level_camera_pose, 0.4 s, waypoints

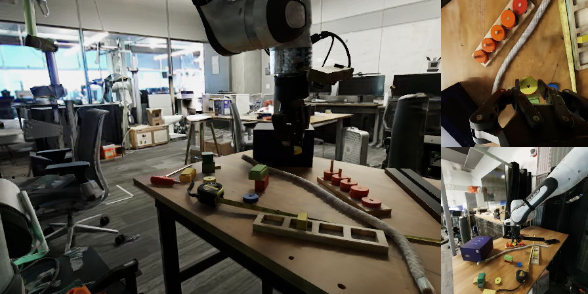R 167 140 612, 10 99 7, -67 11 -73, 36. Camera 257, -1 21 98, 100 3 0
R542535403510599507433511427036

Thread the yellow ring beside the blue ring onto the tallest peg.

R568539418512599511432516429000
